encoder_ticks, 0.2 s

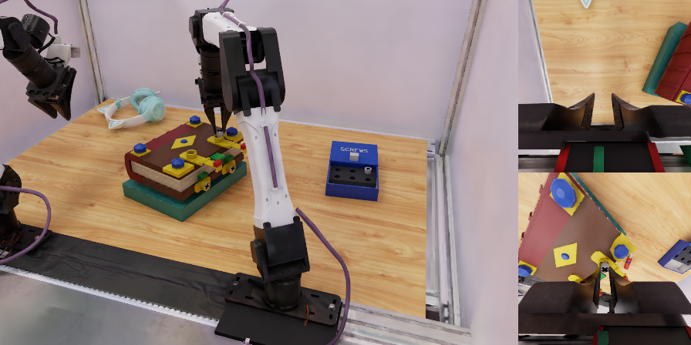R joints 38 120 118 -74 4 8, 343 -52 161, 24 10 -97, 48 -88 3, 16. L joints 6 63 59 -50 4 5, 263 324 181, 58 -1 -82, -1 -100 0, 35. Camera -556 -440 623, 81 26 -52, 30 -95 0
2476,3411,3395,1211,2088,2140,16,2117,2768,2723,1474,2089,2109,35

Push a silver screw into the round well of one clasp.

2479,3411,3398,1209,2087,2142,0,2117,2768,2723,1474,2089,2109,36
